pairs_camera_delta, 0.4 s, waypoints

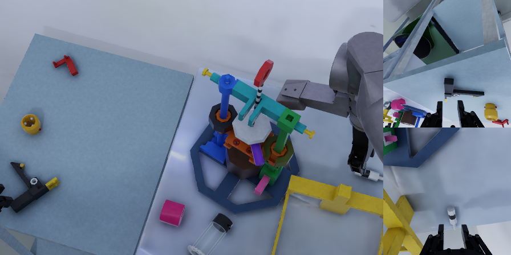R 296 55 1040, 23 52 83, 49 -79 36, 29. L -317 113 1012, 50 18 85, -62 -61 49, 24. Camera 1031, 0 -41 -91

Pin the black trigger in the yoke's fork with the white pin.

R: position x=+9 y=+22 z=+37 rotation rx=+0.3 ry=+0.4 rz=+0.2 grip=+1 | L: position x=+22 y=+10 z=+38 rotation rx=+0.5 ry=+0.0 rz=+0.0 grip=+6
